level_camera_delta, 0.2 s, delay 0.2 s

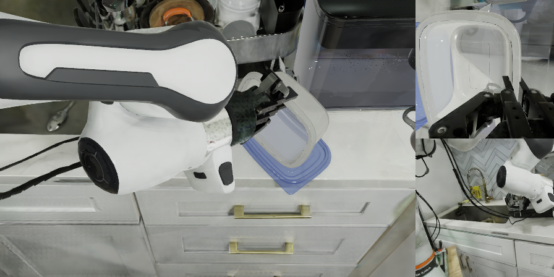R 119 636 437, 69 46 56, 38 -89 26, 11. Camera 782, 0 87 50, 100 0 0

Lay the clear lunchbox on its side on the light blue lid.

R510504504496506500489
